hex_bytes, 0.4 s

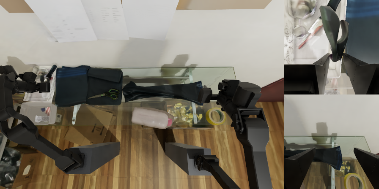R 313 576 213, 0 64 77, 100 1 0, 85. L -634 777 284, 2 97 24, 100 -3 2, 24. Camera 861, -2 95 30, 100 2 0

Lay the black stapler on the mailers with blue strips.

800800800800800800037767D5A8857E47E5885FFF
